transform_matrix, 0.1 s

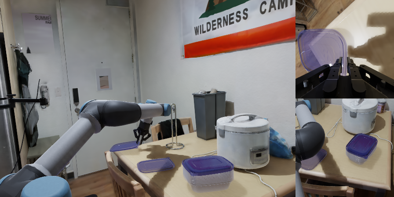R 572 648 63, -29 21 -93, 78 -52 -36, 11. Camera 19 -583 507, 46 88 -11, 88 -47 -6
matrix: 0.561 0.775 -0.290 0.572 0.828 -0.522 0.206 0.648 0.008 -0.356 -0.935 0.063; gripper: 0.011

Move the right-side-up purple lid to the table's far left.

matrix: 0.561 0.775 -0.292 0.572 0.828 -0.522 0.205 0.647 0.006 -0.357 -0.934 0.059; gripper: 0.000
